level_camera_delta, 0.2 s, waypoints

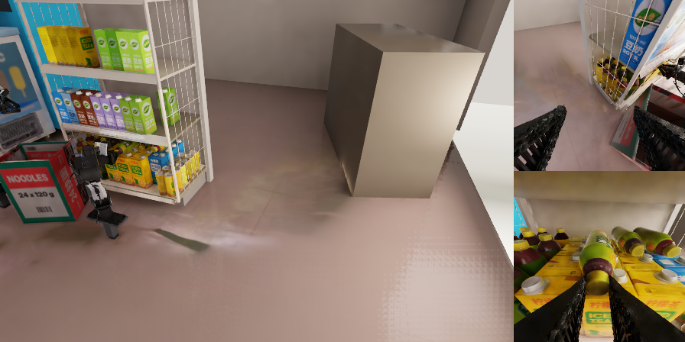R -824 845 1553, 33 8 94, 94 -1 -33, 30. L -1387 617 1675, 71 48 51, 59 -1 -81, 93. Camera 1074, 0 53 85, 100 0 0

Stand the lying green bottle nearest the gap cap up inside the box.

R500500500500500500470 L500500500500500500501
